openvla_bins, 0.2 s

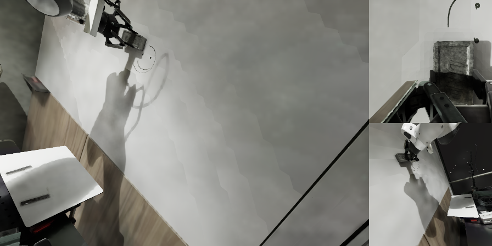R -217 -353 627, 69 11 72, -41 88 25, 50. Camera 522, 43 -87 -24

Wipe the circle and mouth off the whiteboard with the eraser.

154 142 115 128 128 127 28
